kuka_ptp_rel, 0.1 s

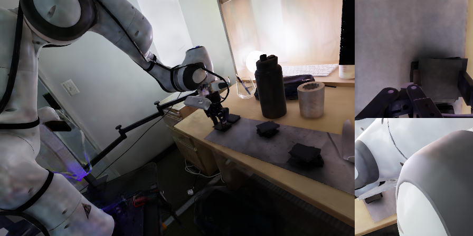R joints 19 37 9 -111 -9 147 8, 541 292 31, -1 0 -100, -41 91 1, 45. Camera 387 -373 457, -1 91 -42, 91 -17 -38

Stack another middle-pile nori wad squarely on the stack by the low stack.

PTP_REL {A1 0.01, A2 0.02, A3 -0.01, A4 0.01, A5 -0.09, A6 0.01, A7 0.07}
GRIP(5.4)
